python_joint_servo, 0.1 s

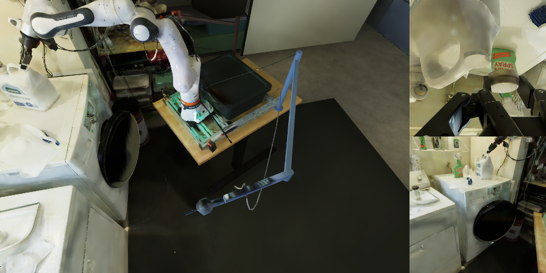R joints -49 20 21 -80 19 135 -40, 711 -376 285, 65 -1 -76, 4 100 2, 39. Camera 497 911 965, -33 -50 -80, -83 56 0
arm.servo_j([-0.863, 0.354, 0.366, -1.403, 0.330, 2.357, -0.693])
arm.gripper.move(0.039)

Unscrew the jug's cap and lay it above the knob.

arm.servo_j([-0.808, 0.163, 0.343, -1.705, 0.267, 2.544, -0.483])
arm.gripper.move(0.000)
